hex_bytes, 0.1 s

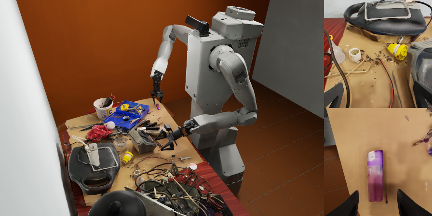R -39 1086 1677, 4 98 -20, -98 -1 -22, 49. L -15 997 1073, -87 35 -33, -36 -1 93, 89. Camera 1134, 0 56 83, 100 0 0

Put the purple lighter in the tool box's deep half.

7F47FD8687FD7FA801725800800800800800800021
